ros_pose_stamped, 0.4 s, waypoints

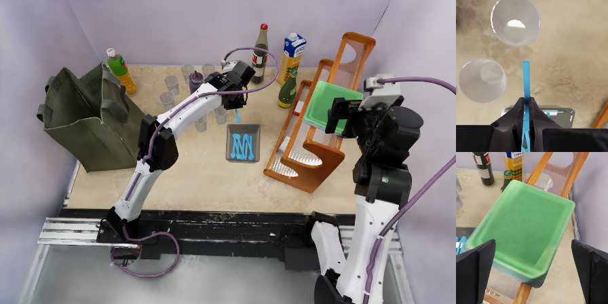R 254 -336 369, 97 -3 -24, 0 -100 9, 90. L 460 -47 124, 61 -6 -79, 11 -98 15, 5. Camera -144 -34 890, 46 1 -89, 2 -100 0
right_pose: {position: {x: 0.2543, y: -0.3356, z: 0.3687}, orientation: {x: 0.786, y: 0.027, z: 0.616, w: 0.037}}
right_gripper: {position: 0.0904}
left_pose: {position: {x: 0.4602, y: -0.0465, z: 0.1238}, orientation: {x: 0.942, y: 0.077, z: 0.321, w: 0.056}}
left_gripper: {position: 0.0052}

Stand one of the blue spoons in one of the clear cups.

left_pose: {position: {x: 0.5422, y: -0.0272, z: 0.1740}, orientation: {x: 0.875, y: 0.067, z: 0.477, w: 0.051}}
left_gripper: {position: 0.0000}
